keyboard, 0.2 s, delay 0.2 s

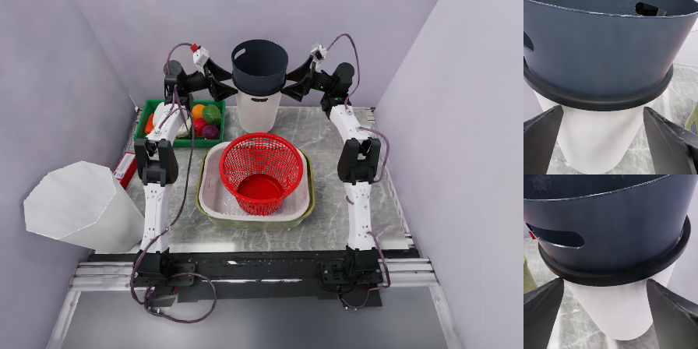R 100 571 729, -97 -13 21, 20 8 98, 87. L -94 571 724, 96 -12 24, 24 -5 -97, 83. Camera 864, 2 86 51, 100 -2 0

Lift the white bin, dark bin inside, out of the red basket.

R> d1 f15 w3 l1 x1 L> f16 w3 k1 j1 x1
